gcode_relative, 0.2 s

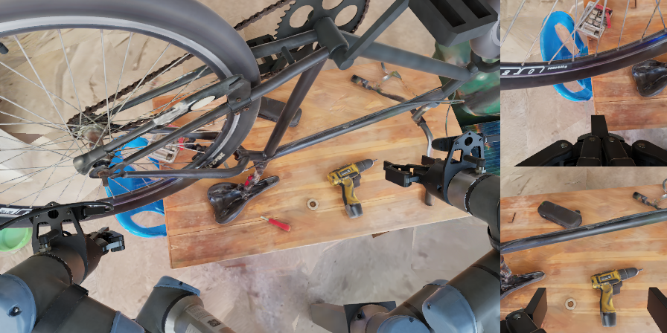R 388 -320 487, 60 14 -79, 12 -99 -9, 88. L 267 328 505, 45 3 -89, 5 -100 -1, 0. Camera 143 40 1168, 35 -2 -94, -6 -100 0

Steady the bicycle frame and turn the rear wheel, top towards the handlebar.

T1 G91 G1 X5.5 Y33.2 Z0.4 A2.8 B-4.4 C3.0 S87.6
T2 G91 G1 X6.9 Y-14.7 Z-0.3 A2.3 B-2.4 C2.2 S0.2
